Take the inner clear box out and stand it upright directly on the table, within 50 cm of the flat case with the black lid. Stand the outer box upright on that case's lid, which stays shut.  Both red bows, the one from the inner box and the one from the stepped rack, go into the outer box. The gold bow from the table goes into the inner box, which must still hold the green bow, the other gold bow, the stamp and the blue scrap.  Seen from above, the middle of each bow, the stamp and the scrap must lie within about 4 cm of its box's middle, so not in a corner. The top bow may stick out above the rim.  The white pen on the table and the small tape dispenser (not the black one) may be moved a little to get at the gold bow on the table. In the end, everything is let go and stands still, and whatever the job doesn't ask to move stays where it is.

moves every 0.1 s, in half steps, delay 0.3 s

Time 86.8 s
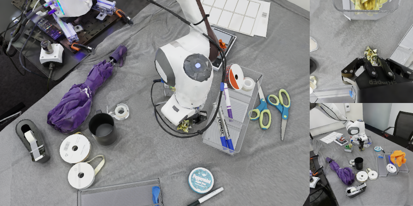C562 R524709338500600500600500494030e469576419

R498500504500500502472
R496500504
R498500504
R498500504
R498500502
R498488502
R498478502
R498446502
R498416500
R496390498
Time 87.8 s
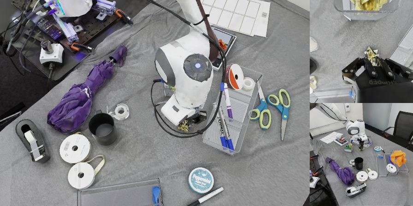C562 R524709339500600500600500495028e469575419

R492374499
R486394503
R484418505
R482452505
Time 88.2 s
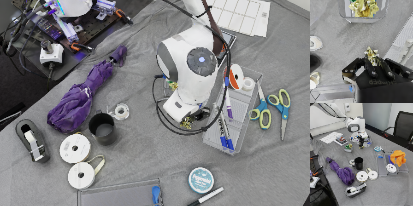C562 R525700338500600501600500495028e467571420

R484476505
R486490503
R488494501
R490492497
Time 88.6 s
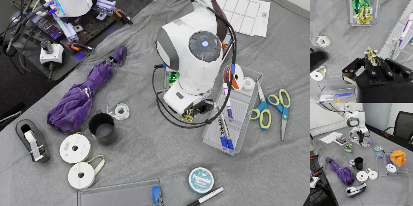C562 R525688338501600501600499495028e465565423

R490490495
R494488496
R496490498
R498494500
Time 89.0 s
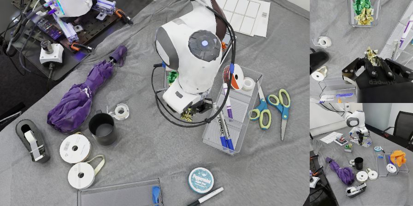C562 R524689339500600501600500495028e465564423

hold
hold
hold
R502502496
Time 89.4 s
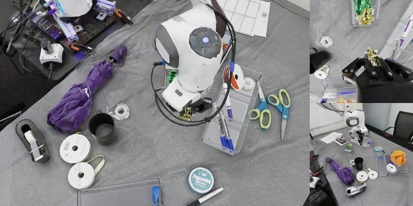C562 R523687339499600500600501494028e464563424

R502502496
R502502498
R502502498
hold
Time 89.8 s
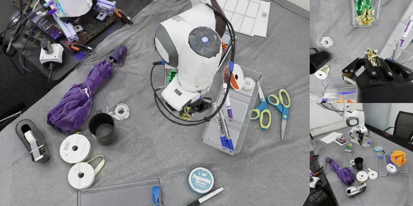C562 R523687339499600500600501494028e464563424

hold
R501490510
R499478522
R497462546
R492450571
R489444583
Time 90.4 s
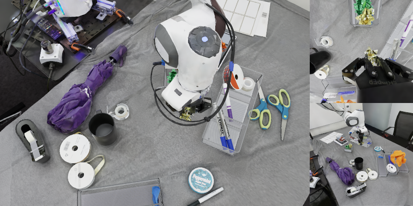C562 R523687339499600500600501494028e464562425

R486454597
R482466603
R479478608
R479486581
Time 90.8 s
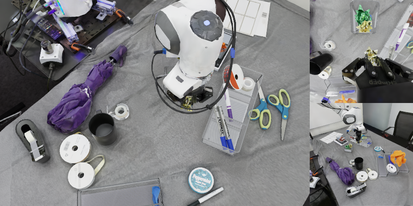C562 R524682347499600500600501495028e462557430

R479490579
R481490581
R482490589
R484496591
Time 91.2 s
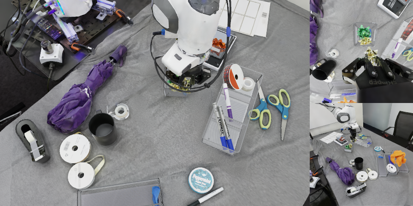C562 R523679361499600500600501495028e459549437

R485502587
R488524563
R490540539
R493544518
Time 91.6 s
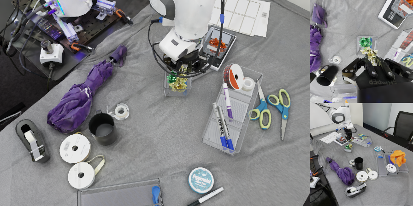C562 R521680374499600500600501495028e456545442

R498544506
R506542498
R512540495
R514536493
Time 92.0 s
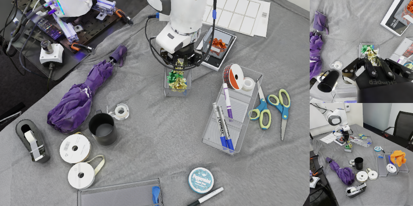C562 R518685381499600499600501496028e456543444

R514532493
R513524491
R513522491
R515522489
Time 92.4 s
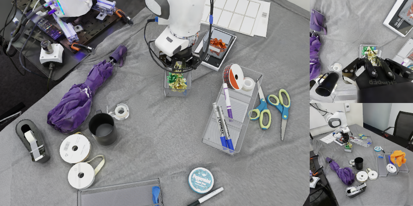C562 R518690382498600499600502495028e458545443

R515524489504502496490
R515522489
R515518489
R515512487
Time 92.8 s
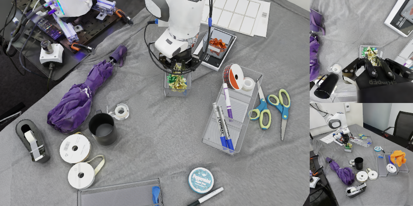C562 R518692382498600499600502495027e459546443

R517510487502500496540
R517508487502500496540
R513508489502500496540
R509506491502500498536
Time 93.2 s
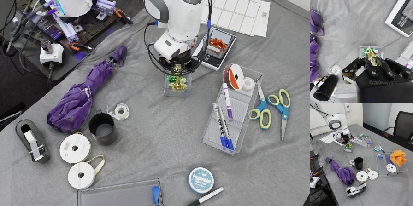C562 R518693382498600499600502494027e460547442

R506504494502500500526
R502502498500498500516
R500500502500498500507
R498498506
